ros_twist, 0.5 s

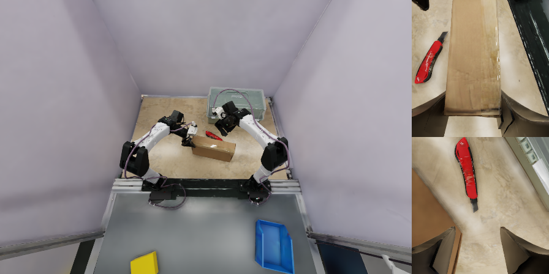R 324 -120 165, 31 27 -91, 74 -67 5, 69. L 240 70 168, -19 -85 -50, -98 21 1, 62. Camera -160 20 978, 47 -1 -88, 0 -100 2

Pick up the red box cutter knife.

right_twist: {linear: {x: 0.028, y: 0.062, z: -0.106}, angular: {x: -0.24, y: 0.30, z: 0.18}}
right_gripper: {position: 0.061}
left_twist: {linear: {x: 0.000, y: 0.000, z: 0.000}, angular: {x: 0.00, y: 0.00, z: 0.00}}
left_gripper: {position: 0.022}
